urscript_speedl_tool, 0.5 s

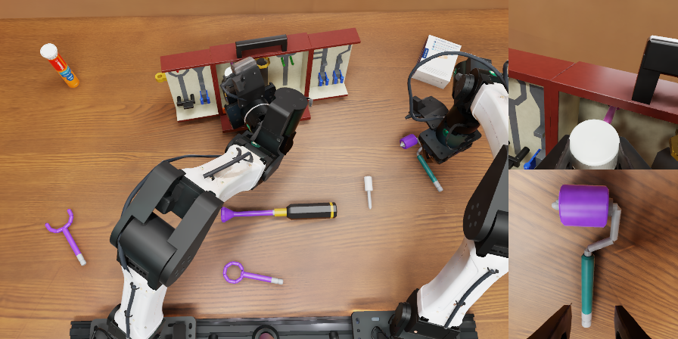R 382 856 327, 4 100 -6, 87 0 49, 31. L -41 758 452, -44 23 87, 88 -5 47, 28. Camera 919, 0 95 32, 100 0 0

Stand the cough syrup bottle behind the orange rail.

speedl(in_tool([0.000, 0.000, 0.000, 0.00, 0.00, 0.00]), a=5) # right
rq_move(170) # right
speedl(in_tool([-0.003, 0.002, 0.001, 0.01, 0.00, 0.01]), a=5) # left
rq_move(255) # left
